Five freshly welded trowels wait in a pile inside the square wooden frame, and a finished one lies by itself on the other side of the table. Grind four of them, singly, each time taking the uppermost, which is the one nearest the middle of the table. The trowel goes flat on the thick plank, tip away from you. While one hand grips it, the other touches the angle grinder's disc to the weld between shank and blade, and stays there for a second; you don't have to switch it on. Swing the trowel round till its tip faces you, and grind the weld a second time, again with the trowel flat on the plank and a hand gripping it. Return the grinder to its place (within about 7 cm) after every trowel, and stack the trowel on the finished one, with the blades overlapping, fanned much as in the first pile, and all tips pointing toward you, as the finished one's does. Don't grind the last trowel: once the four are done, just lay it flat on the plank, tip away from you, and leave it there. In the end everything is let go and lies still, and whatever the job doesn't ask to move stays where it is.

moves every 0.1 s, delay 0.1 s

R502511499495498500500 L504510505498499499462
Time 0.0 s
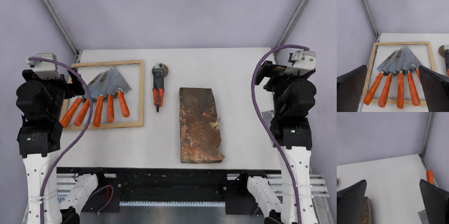C562 R587641370515503599599506485088 L416638362486513598599509513088

R505522498489495500500 L508520510496497499462
R506534497483492500500 L511530516494496498473
R506541497480490500500 L511533519494493497500
R501542496479487499500 L507531521496490496500
R498541495479485499500 L506528521497489496500
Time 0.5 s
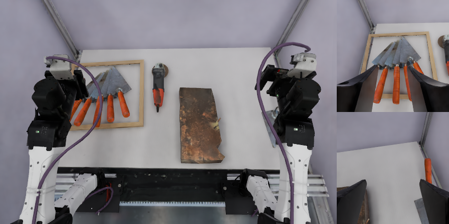C562 R591651369512518598599505487088 L421650366486524596599511512050

R498538494479485498500 L506526521498489495500
R498534493480485497500 L506523520499489495500
R499531493482485497500 L508524520499490494500
R501532493482485496500 L509526521499490494500
R501529493483487496500 L510527521499490494500
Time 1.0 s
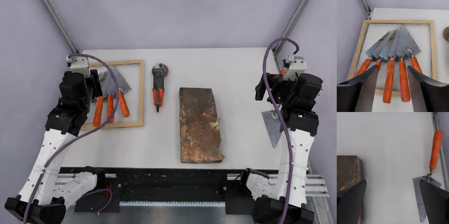C562 R593670368501546589600503498088 L426665374479535591598510518050

R500524494485488496500 L510527521499490494500
R498510495492490496500 L511526522499491494500
R498500497497493497500 L511527522499491494500
R498492498501495498500 L511528522498491493500
R498489500502496499500 L512529521498491493500
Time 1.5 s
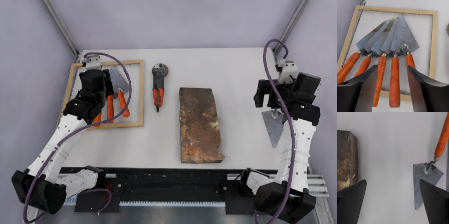C562 R594681366494561579600501506088 L431679381474544586597508525050

R498488501503497499500 L512529521498491493500
R499488502503497499500 L512527520499491494500
R499490502503498499500 L509516516501493495500
R499494501 L507511515502493495500
L506507514503493495500
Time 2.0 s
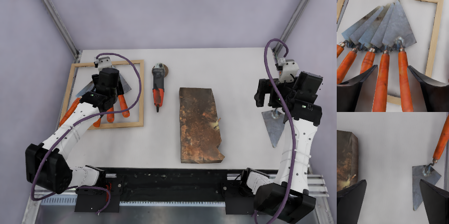C562 R594678366493560580600500509088 L436693387471553580595506530050

L507507514503494496500
L507506514502495496500
L506501513503495497500
L505497512504495497500
L505494513505495497500
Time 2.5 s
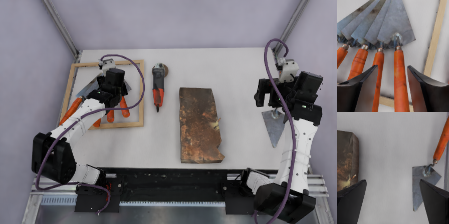C562 R594678366493559580600500509088 L438701390470557576594506533050

L505491513505496497500
L504490514505496497500
L504490514505496497500
L504488513506496497500
L503487511506497498500
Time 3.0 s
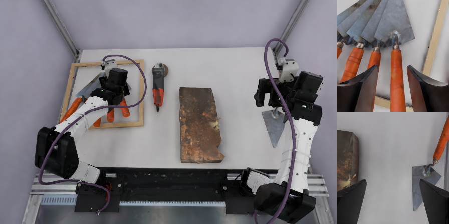C562 R594678366493559580600500509088 L439704391469559575594505535050

L502485511506497498500
L502484510506497498500
L502484510506497498500
L502484510506497498500
L502486508505498499500
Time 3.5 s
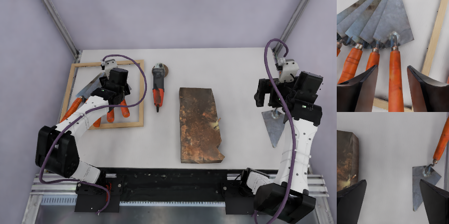C562 R594678366493559580600500509088 L439704392469558575593503536050

L501491505504498500500
L500497502
hold
hold
hold
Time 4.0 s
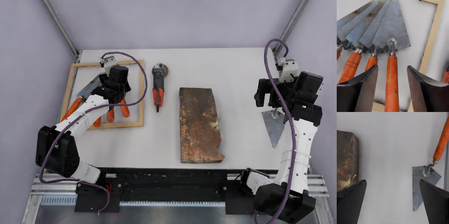C562 R594678366493559580600500509088 L440701394468555577592501538050

hold
L500510500493501500500
L499518501487502500500
L499527502480502500500
L499535498474503500500
L495540494472502500500
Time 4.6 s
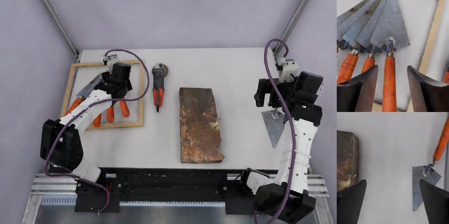C562 R594678366493559580600500509088 L441704397468561573593505537050

L494543490471502500500
L494544487476501500500
L494541487481501499500
L495533486487501499500
L495526489491500498500
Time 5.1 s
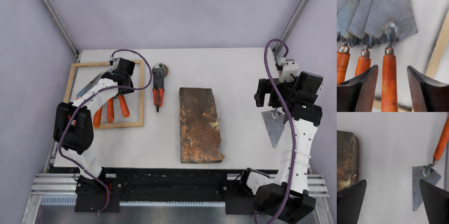C562 R594678366493559580600500509088 L440718398468576556593515533050

L494524490493500499500
L494525490494500499500
L493525489494500499500
L493524489494500499500
L493522490495500499500
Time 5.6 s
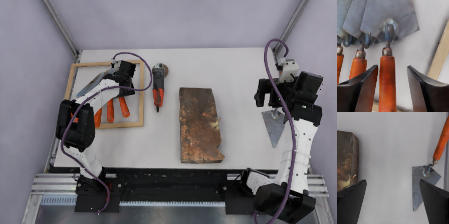C562 R594678366493559580600500509088 L440722398468578554593516533050

L494522490495500499500
L494523489495500499500
L494523489495500499500
L494520489495500499500
L494516489495500499500
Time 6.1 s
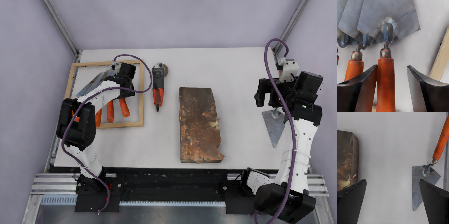C562 R594678366493559580600500509088 L440726398468578554593515533050

L494514489495500499500
L493513489494500499500
L493514488494500499500
L493514488494500499500
L494513489494500500500
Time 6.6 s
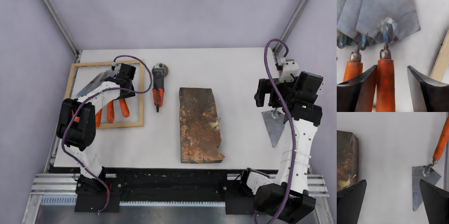C562 R594678366493559580600500509088 L440727398468578554593515533050

L497508492496501500500
L500504495
L500502496
L499500498
L499498499
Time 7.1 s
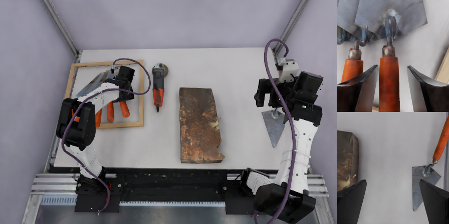C562 R594678366493559580600500509088 L439730395469580551593515533050

L499498499
L499498500
L499498500
L500498501
L500498501
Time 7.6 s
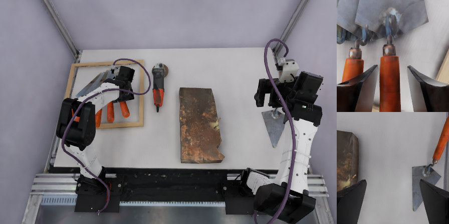C562 R594678366493559580600500509088 L439730395469581550593516532050

L500498501
L500498501
L500498501
L500498501501499500460
L500498501501499500460
L500498501501500500462
L502498501501500500475
L502498501501500500475
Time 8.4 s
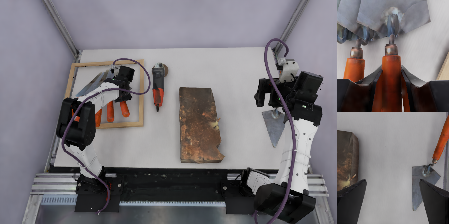C562 R594678366493559580600500509088 L438730395468581550593517532026

L501498501501500500475
L503486502
L504474503
L507460503
L509448505503501500490
L515442508508502500490
L522438508512503500490
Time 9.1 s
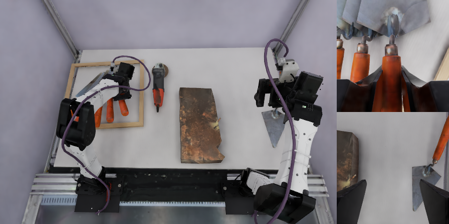C562 R594678366493559580600500509088 L439725394467583546593519531026

L528437506514504500490
L529436506516503501490
L530440502517502501490
L530445496517501501490
L531453489515501500490
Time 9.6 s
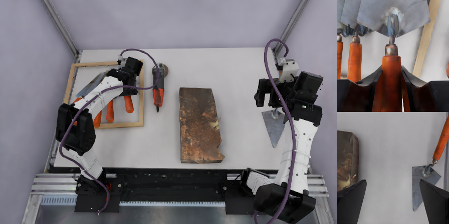C562 R594678366493559580600500509088 L450712392472580554596518523026

L531459486514501499490
L531465483513501498490
L530470481512500498490
L529475478511500498490
L528480476510500498490
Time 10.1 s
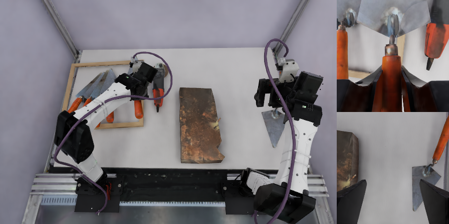C562 R594678366493559580600500509088 L465705384478576561597516515026

L526484474509500498490
L525485474509500498490
L525484475509499498490
L526484476509499498490
R501503498496494499472 L526484476509499498490
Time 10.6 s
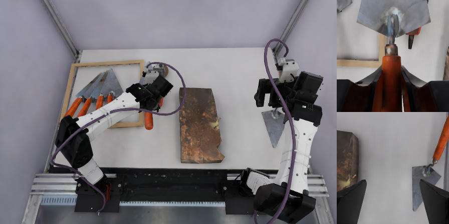C562 R594678366493559580600500509088 L478705371484576563599515508026

R501506497493488498472 L527484476509499498490
R501509495490481497480 L527483477509499497490
R499511493488477496500 L529483479509500497490
R496512490487473495500 L530483481509500497490
R494511488487472495500 L533482482510500497490
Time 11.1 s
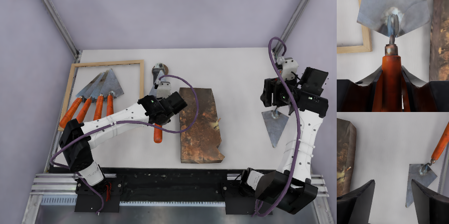C562 R597680366486566573598497522061 L489705358489576564599514501026

R494512487487471495500 L534485482509500497490
R494513485487471494500 L534488481509500498490
R494513484487471494500 L533489481508500498490
R494513484487472493500 L533488481508500498490
R494512484488472493500 L533487481509500497490
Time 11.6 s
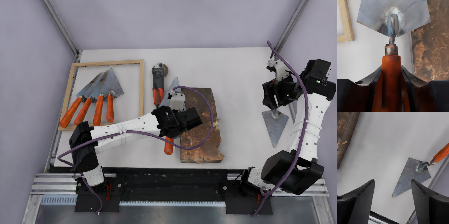C562 R598683364474578557586492550061 L503704346496575566599511493026

R495512483488472492500 L533487481509500497490
R497512483488473490500 L533488481509500497490
R497513483488472489500 L533488481508500498490
R497513483489472488500 L533489481508501498490
R499513483489473488500 L532489480508501498490
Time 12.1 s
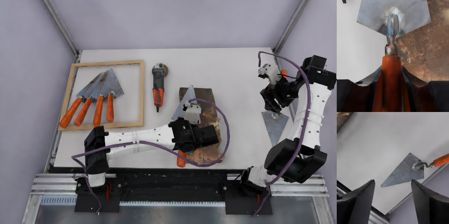C562 R599687362471587540567489574061 L516704335502575566599509487026

R500512483490473487500 L531491479508501498490
R501512484491474487500 L531492479508501498490
R500509487493480491500 L521492489508500498490
R500510486493480491500 L514501495506499499490
R500512485492481491500 L508507501504498500490
